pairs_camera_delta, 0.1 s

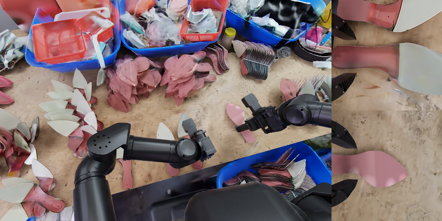R 396 74 865, -8 20 98, 87 -47 17, 69. L 136 218 817, 0 43 90, 93 -34 16, 74. Camera 856, -1 -42 -91

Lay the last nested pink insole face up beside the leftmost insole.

R: position x=+0 y=+4 z=+12 rotation rx=-0.2 ry=+0.1 rz=+0.0 grip=-5 | L: position x=-7 y=-14 z=-25 rotation rx=+4.7 ry=+8.4 rz=-1.3 grip=+1
